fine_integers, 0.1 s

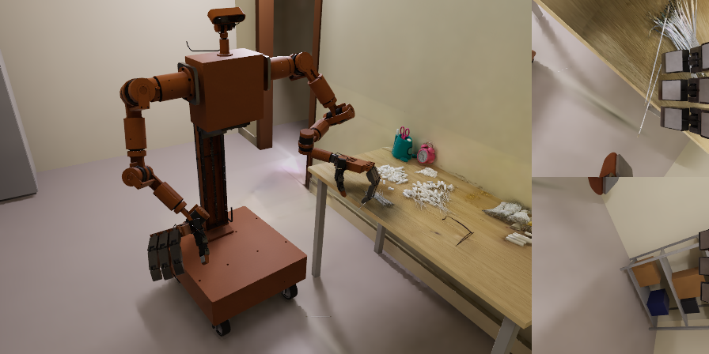R 505 -447 17, 58 15 -80, -16 98 6, 114, tips -129 -30 147, -226 -162 111, -205 -196 107, -176 -221 95. L 531 314 55, 1 -41 -91, 30 87 -39, 69, tips -135 54 133, -162 132 129, -137 160 129, -111 184 117. Base. Camera 1589 -906 987, -72 51 -47, 58 81 0
50537,-44656,1662,-1758,24970,1482,11400,-12886,-2971,14736,-22604,-16211,11144,-20511,-19577,10695,-17643,-22114,9484,53122,31444,5490,4504,29640,-6406,6910,-13463,5369,13319,-16189,13247,12893,-13711,16030,12858,-11059,18409,11657,0,0,0

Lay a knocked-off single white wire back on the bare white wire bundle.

50532,-44654,1639,-1771,24991,1469,11400,-12892,-2985,14728,-22547,-16179,11193,-20500,-19570,10706,-17635,-22109,9494,52848,31153,5364,4564,29639,-6408,6792,-13450,5330,13351,-16187,13245,12894,-13705,16024,12859,-11024,18374,11668,0,0,-3
